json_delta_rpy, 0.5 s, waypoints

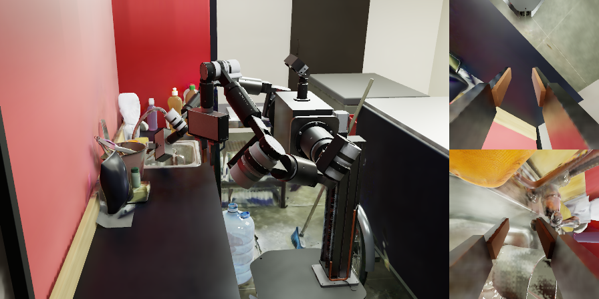R 679 -260 14, 60 -54 -58, 4 -71 70, 35. L 430 445 251, -1 0 -100, -67 74 1, 28. Camera 512 1775 774, -9 -93 -34, -99 10 0

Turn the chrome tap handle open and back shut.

{"right": {"position": {"x": 1.0, "y": -11.9, "z": 29.8}, "rotation": {"roll": 0.0, "pitch": 0.0, "yaw": 0.1}, "grip": 0.46}, "left": {"position": {"x": 0.0, "y": -0.2, "z": -0.2}, "rotation": {"roll": 0.0, "pitch": 0.0, "yaw": 0.1}}}
